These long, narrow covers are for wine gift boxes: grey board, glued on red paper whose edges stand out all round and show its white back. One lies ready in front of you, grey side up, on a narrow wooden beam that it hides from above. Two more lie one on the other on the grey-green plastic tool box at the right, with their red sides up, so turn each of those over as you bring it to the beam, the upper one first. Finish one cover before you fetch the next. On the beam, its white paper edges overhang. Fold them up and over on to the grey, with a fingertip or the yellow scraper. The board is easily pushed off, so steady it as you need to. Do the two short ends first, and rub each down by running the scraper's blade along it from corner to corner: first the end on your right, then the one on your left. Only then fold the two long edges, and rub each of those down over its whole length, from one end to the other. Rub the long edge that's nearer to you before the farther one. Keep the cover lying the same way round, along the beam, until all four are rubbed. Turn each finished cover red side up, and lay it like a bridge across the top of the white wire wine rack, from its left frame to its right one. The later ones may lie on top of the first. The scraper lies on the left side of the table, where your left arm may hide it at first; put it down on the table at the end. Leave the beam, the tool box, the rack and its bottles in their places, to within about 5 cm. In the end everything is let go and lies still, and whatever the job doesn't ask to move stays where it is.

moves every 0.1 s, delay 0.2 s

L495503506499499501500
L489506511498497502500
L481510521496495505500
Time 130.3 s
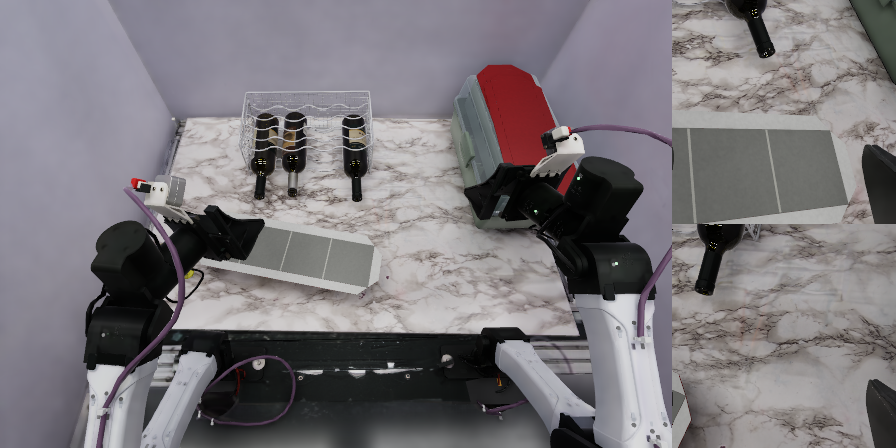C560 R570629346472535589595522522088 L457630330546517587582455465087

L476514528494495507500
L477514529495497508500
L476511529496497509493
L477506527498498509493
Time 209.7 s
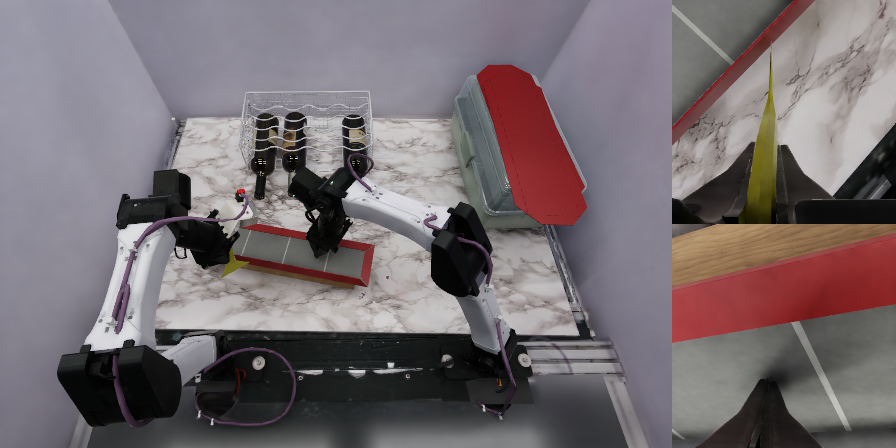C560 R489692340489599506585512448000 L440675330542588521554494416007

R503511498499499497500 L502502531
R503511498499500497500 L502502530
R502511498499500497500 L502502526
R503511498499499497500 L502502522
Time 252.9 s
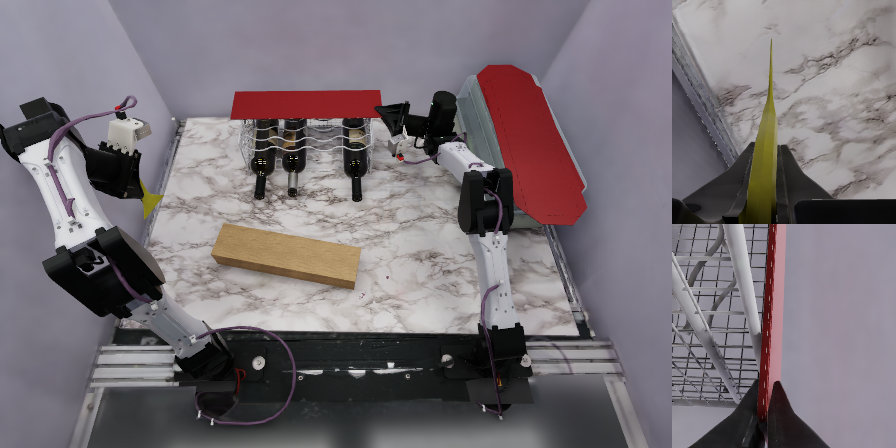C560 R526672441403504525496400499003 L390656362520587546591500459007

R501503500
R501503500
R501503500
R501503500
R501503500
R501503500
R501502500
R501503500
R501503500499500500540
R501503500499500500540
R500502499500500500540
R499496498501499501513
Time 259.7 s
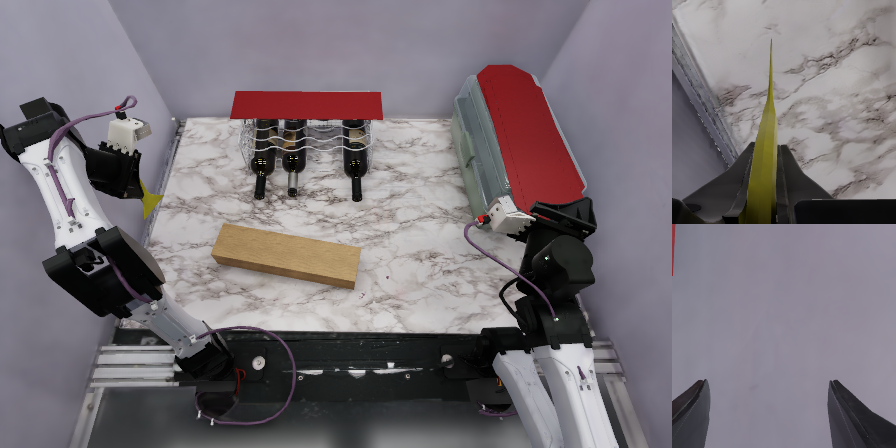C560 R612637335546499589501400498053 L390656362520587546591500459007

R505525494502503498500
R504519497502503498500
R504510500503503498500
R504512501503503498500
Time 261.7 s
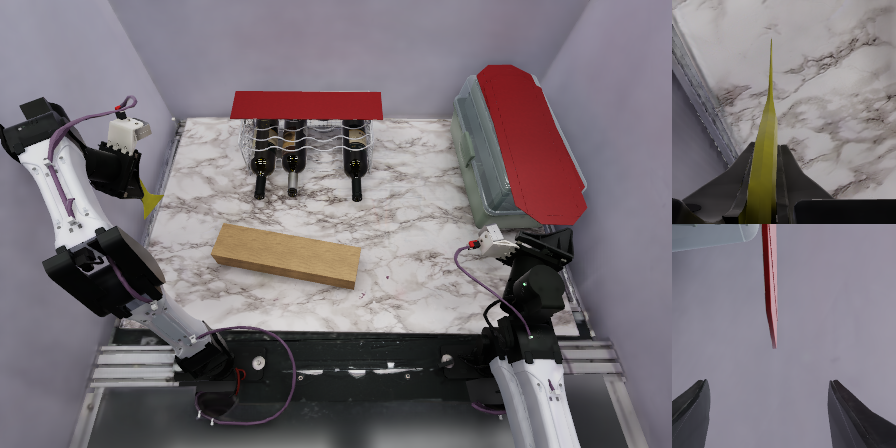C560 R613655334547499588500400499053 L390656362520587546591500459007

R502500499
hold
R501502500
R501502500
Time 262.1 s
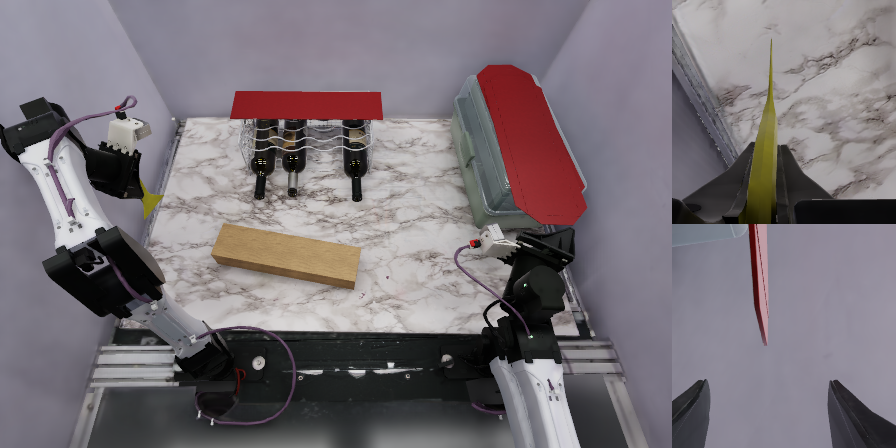C560 R614655333549498587499400498053 L390656362520587546591500459007

hold
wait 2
R500495504502500501500
R501488507505501501500
R499486515506500501500
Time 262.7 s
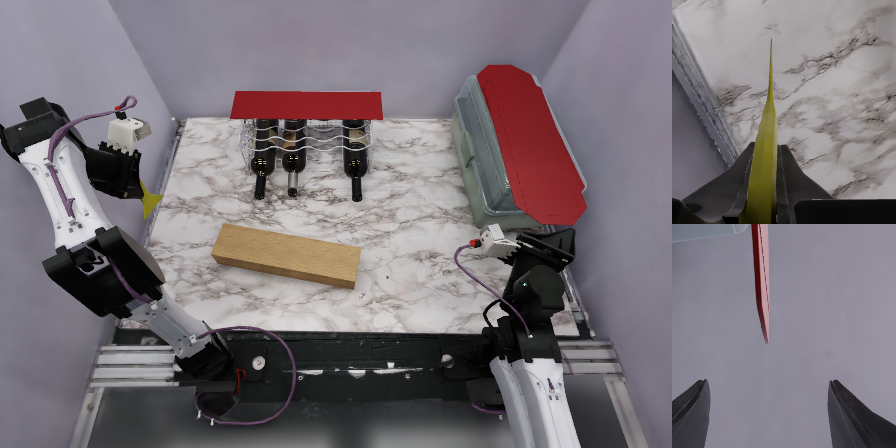C560 R614655333549499587499400499053 L390656362520587546591500459007

R498484521508500501500
R498483524508499501500
R498482524509499501500
R498479517510499500500
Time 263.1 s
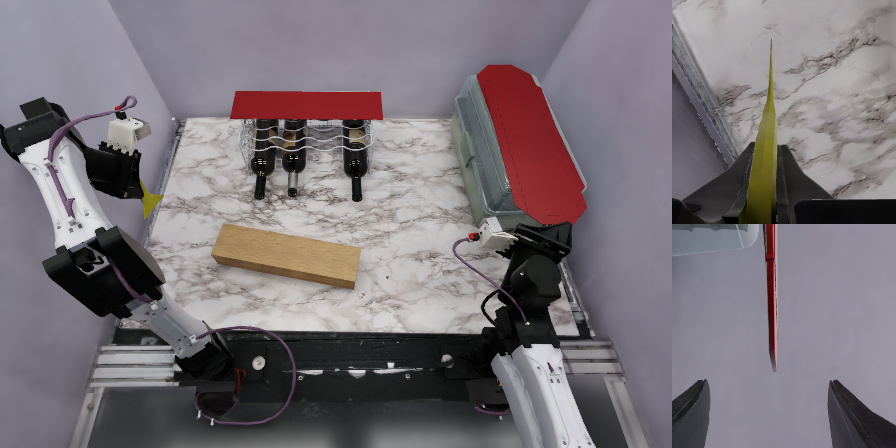C560 R615656340550501586499400502053 L390656362520587546591500459007

R498476514511499500500
R498475513510499501500
R498478514508499501500
R498479513507499501500
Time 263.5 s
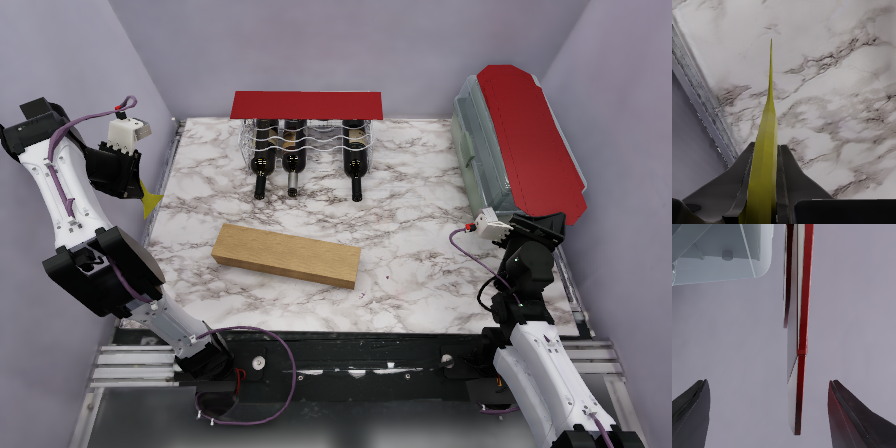C560 R615657345550501586499400501053 L390656362520587546591500459007

R498480511507499501500
R498480509507499501500
R498482508506499501500
R498483509505499501500
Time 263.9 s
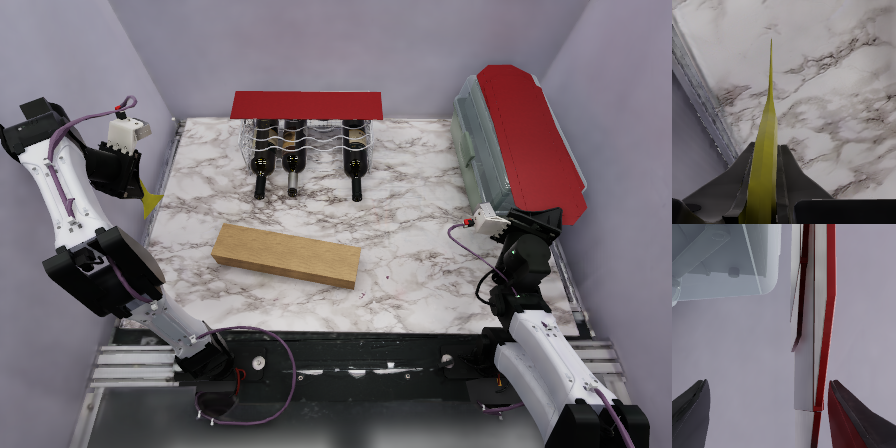C560 R615659348550503586499400505053 L390656362520587546591500459007

R498483508505499501500
R498481506505499501500
R498479504506499501500
R498479503507499500500
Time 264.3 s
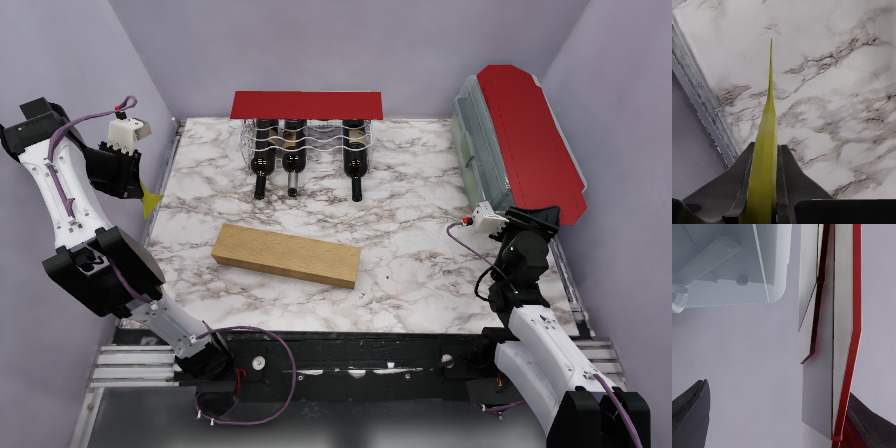C560 R615660349550505586499400507053 L390656362520587546591500459007

R497480503506499501500
R498481503506499501500
R498483502506499501500
R498489501504499500500
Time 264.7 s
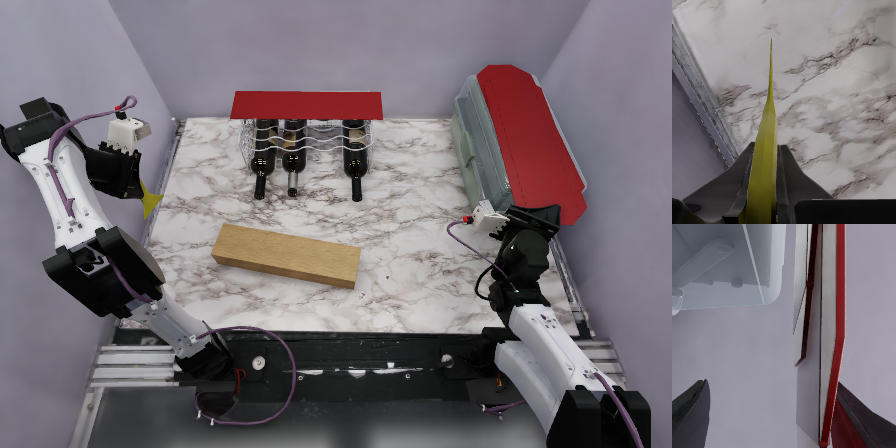C560 R615658350550503586499400504053 L390656362520587546591500459007

R498497501
R498499501
R498500501
hold
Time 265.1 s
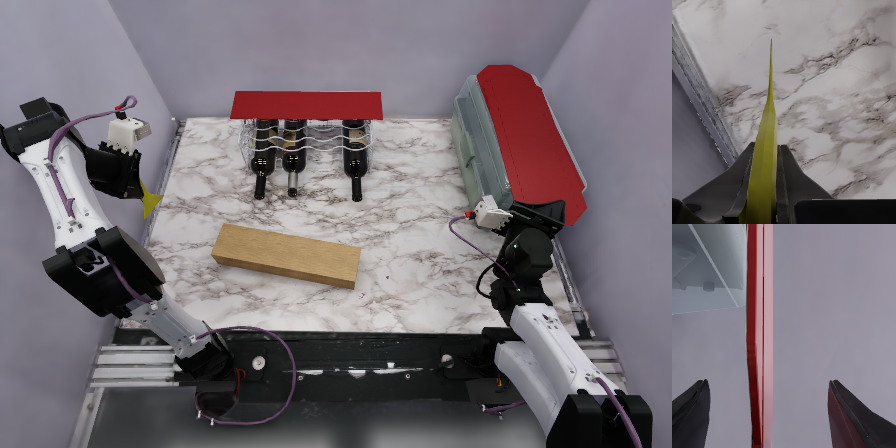C560 R615655350550500586499400501053 L390656362520587546591500459007

hold
hold
hold
hold
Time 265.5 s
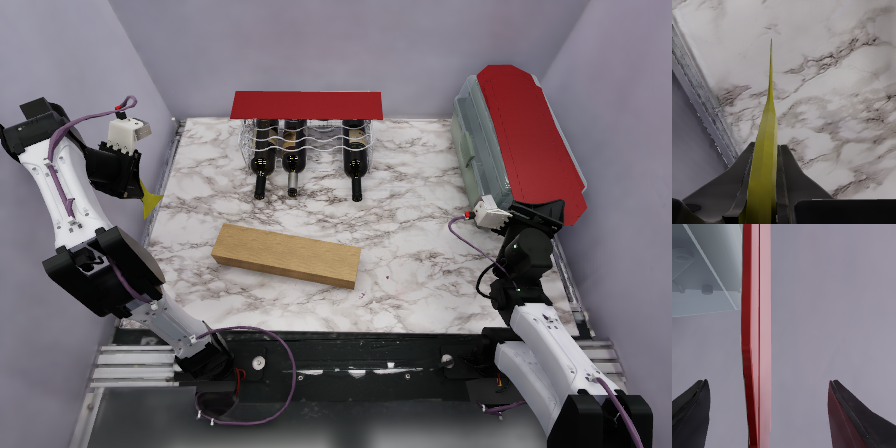C560 R615655350550500587499400500053 L390656362520587546591500459007

hold
R500502500499500500460
R500502500499500500460
R500502500499500500460
R500502500499500500484
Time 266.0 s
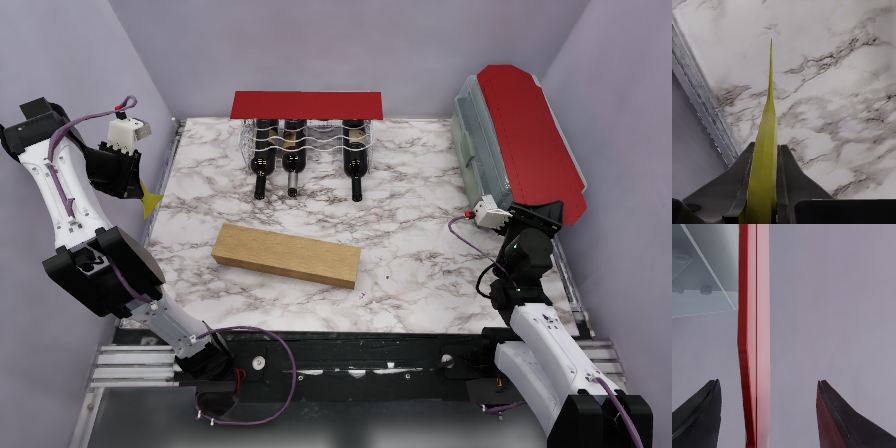C560 R615655350550500587499400500015 L390656362520587546591500459007

R500502500499500500490
hold
hold
hold
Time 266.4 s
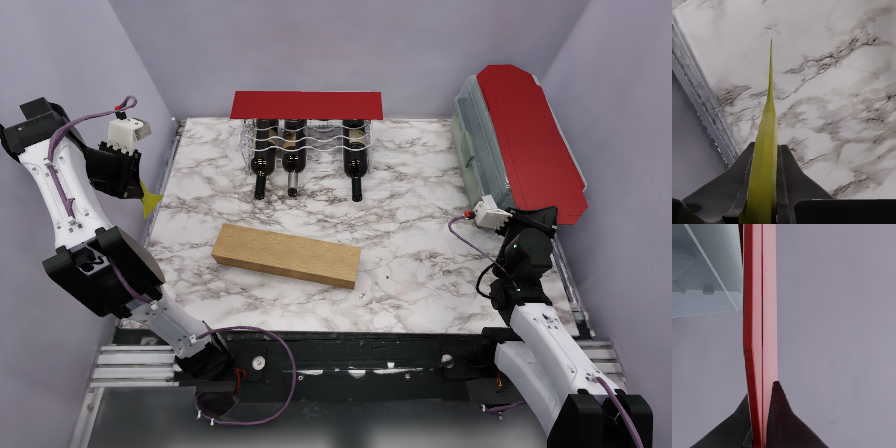C560 R615655350550500587499400500003 L390656362520587546591500459007

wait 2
R500495500501500500498
R500490500
R501475500502500500498
R501460499504501500498
R501454499504501500498
R501452498506501500498
R501461497507500500498
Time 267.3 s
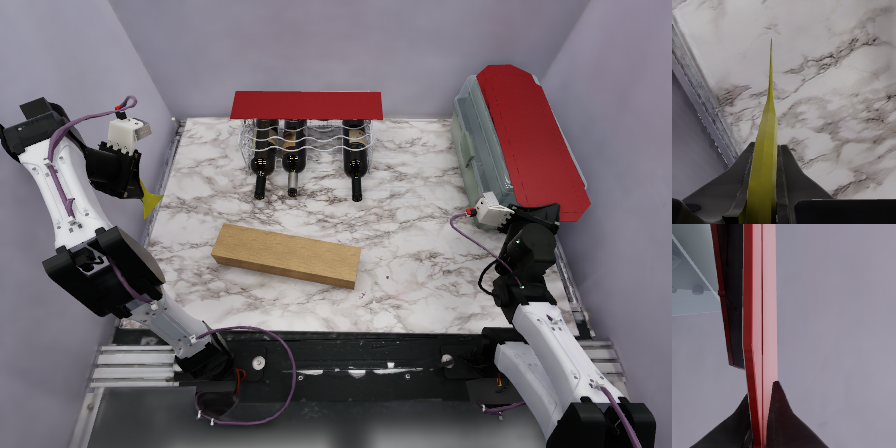C560 R614650351550503587499400503003 L390656362520587546591500459007

R501471497507500500498
R501479497507501500498
R501480498507501500498
R501477498508501500498
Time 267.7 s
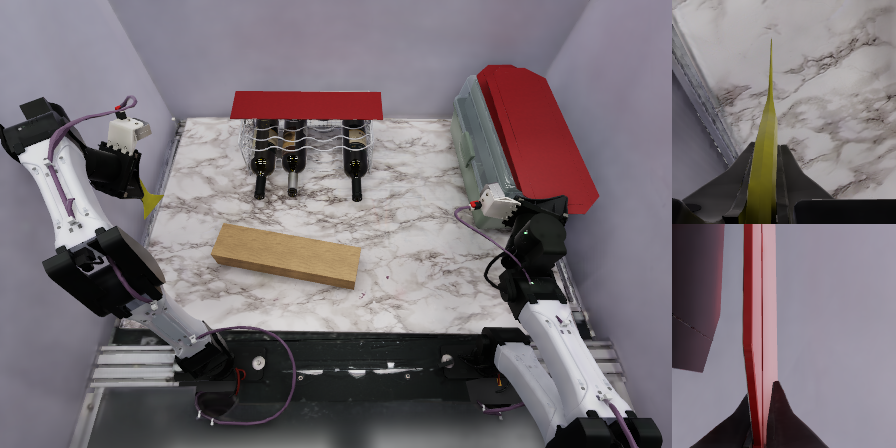C560 R614646351550504587499400505003 L390656362520587546591500459007

R501476498509501500498
R501476498509501500498
R501481498508501500498
R501486497507501500498
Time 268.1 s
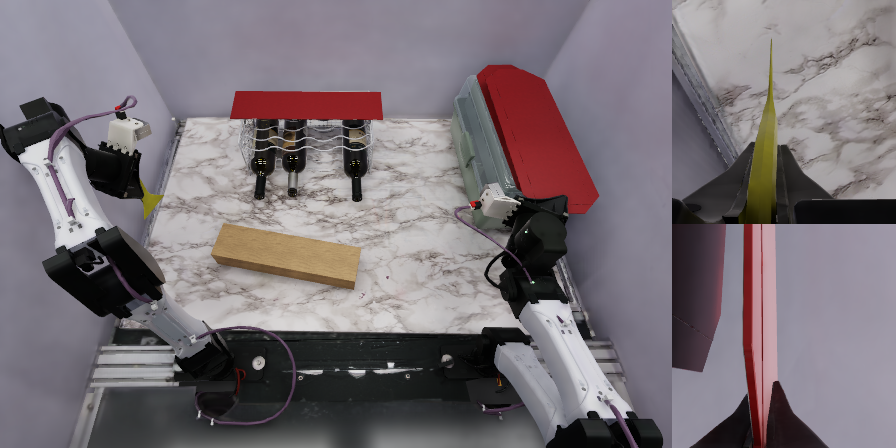C560 R614644351550503587499400504003 L390656362520587546591500459007

R501491497505501500498
R501495498503500500498
R501498499
hold
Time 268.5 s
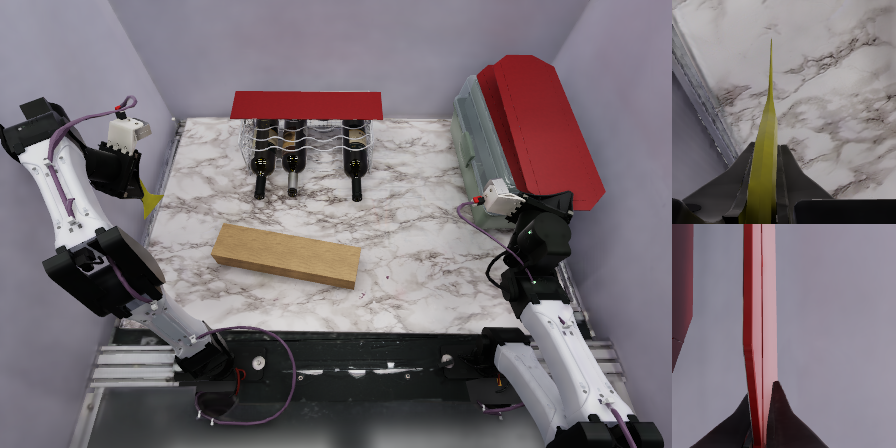C560 R615640350550497586499400497003 L390656362520587546591500459007

R500503501
R500503501
R500503501
R500503501
R500503501
R499503501
R499503501
R499503501
R500503501
R500503501
R500503501
R500503501
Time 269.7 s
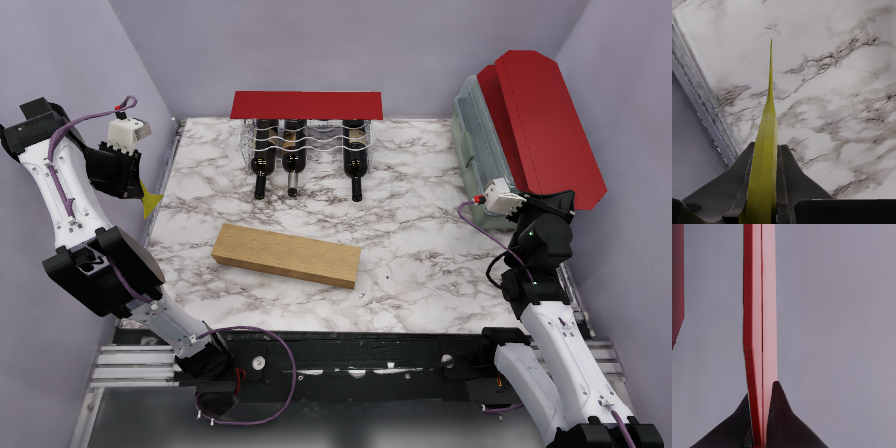C560 R614640350550497587499400496003 L390656362520587546591500459007

R500503500
R500503500
R500502500
hold
hold
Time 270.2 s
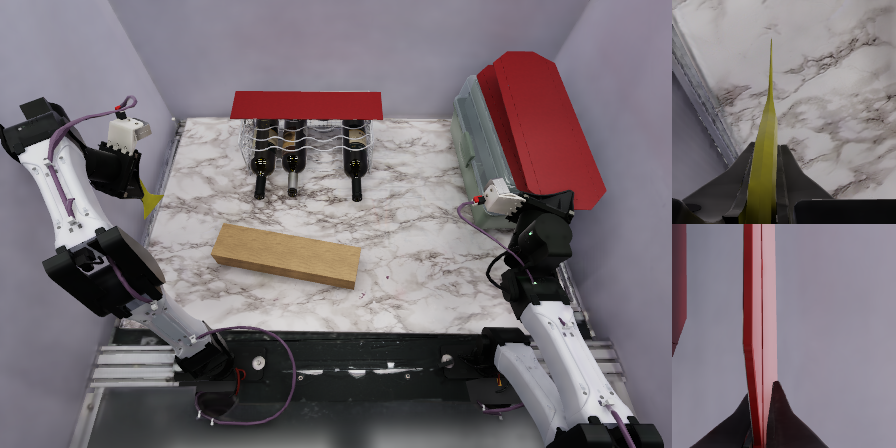C560 R614640350549497587499400497003 L390656362520587546591500459007

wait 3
R495500500500497501498
R490500500499493502498
R479498500499486505498
R470496499499480507498
R462493500500475509498
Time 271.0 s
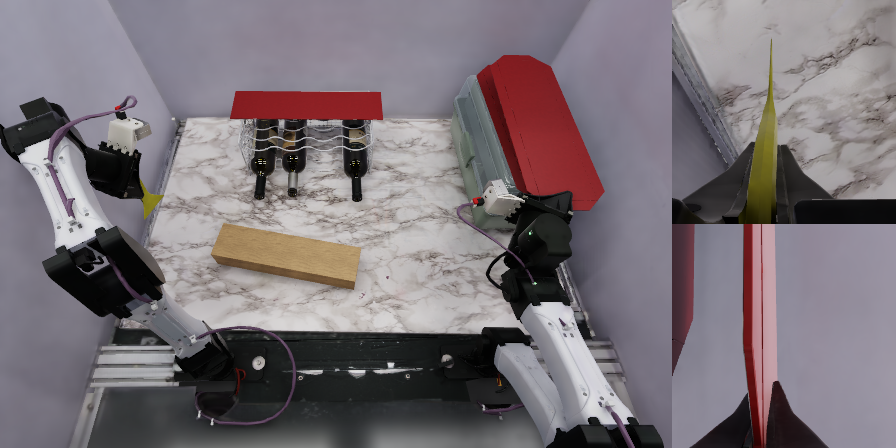C560 R613641350547500588500400500003 L390656362520587546591500459007

R457492502500472510498
R456494503498471510498
R455497503497471510498
R455498502496470510498
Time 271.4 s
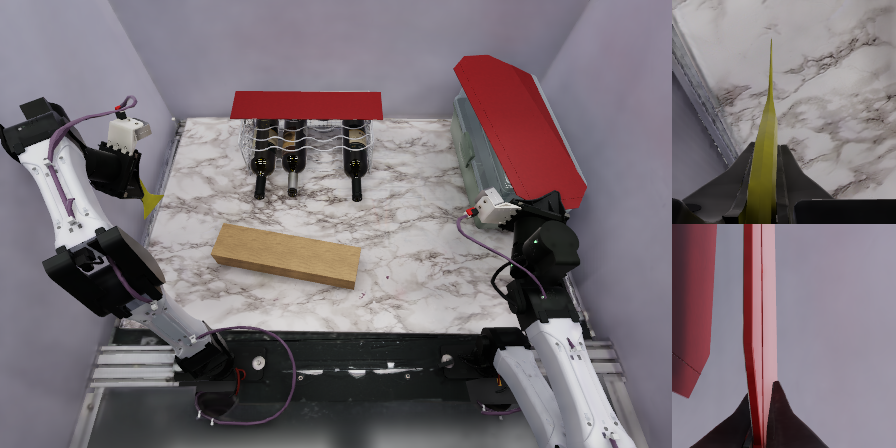C560 R604639350526502597508400500003 L390656362520587546591500459007

R454497501497470510498
R454495500498470511498
R454493499498470511498
R456492498499471511498
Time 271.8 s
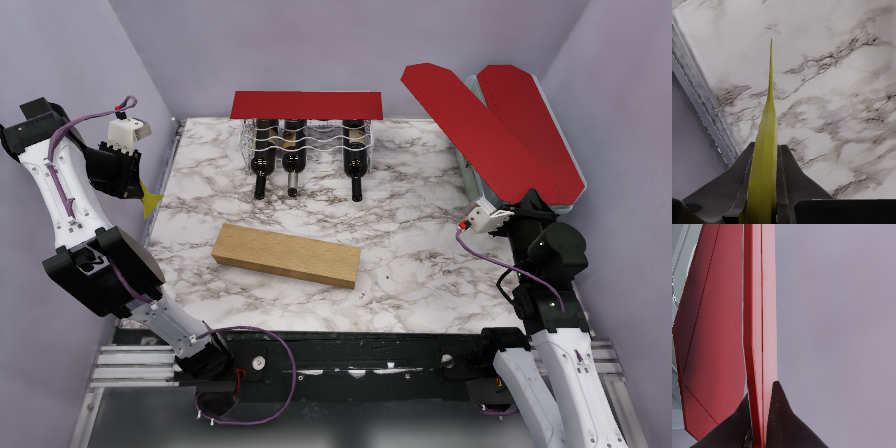C560 R591639351498507600515401507003 L390656362520587546591500459007

R457491497499471511498
R456491496499471511498
R455490496499470510498
R455489495499470510498
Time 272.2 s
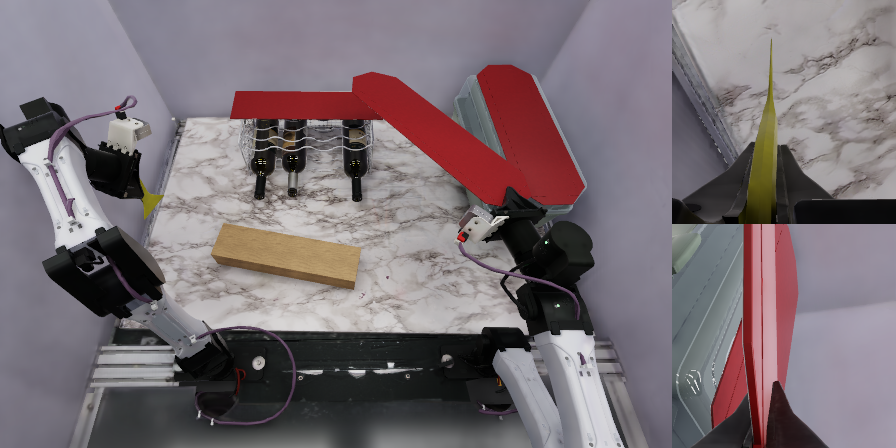C560 R580638350472507596522403514003 L390656362520587546591500459007

R456490496498470510498
R457489496499471510498
R457486495500471510498
R463484495501475509498
